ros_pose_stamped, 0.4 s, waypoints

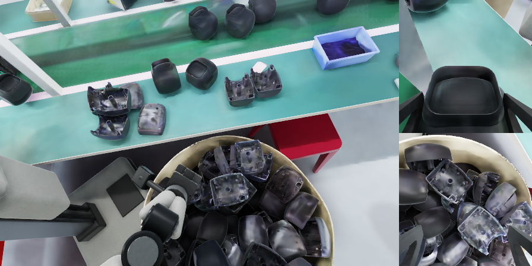R 377 -338 155, 16 31 -94, 93 29 25, 89. L 100 424 143, 30 -75 -59, -89 -44 10, 82. Camera 408 -480 752, 18 36 -92, 77 -63 -10
right_pose: {position: {x: 0.3774, y: -0.3383, z: 0.1547}, orientation: {x: -0.572, y: -0.802, z: -0.173, w: 0.026}}
right_gripper: {position: 0.0893}
left_pose: {position: {x: 0.1000, y: 0.4235, z: 0.1434}, orientation: {x: 0.768, y: -0.450, z: 0.360, w: 0.279}}
left_gripper: {position: 0.0824}

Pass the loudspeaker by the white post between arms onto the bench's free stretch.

right_pose: {position: {x: 0.3371, y: -0.2042, z: 0.2076}, orientation: {x: -0.568, y: -0.755, z: -0.270, w: 0.187}}
right_gripper: {position: 0.0900}
left_pose: {position: {x: 0.0838, y: 0.2831, z: 0.1356}, orientation: {x: 0.655, y: -0.477, z: 0.420, w: 0.408}}
left_gripper: {position: 0.0408}
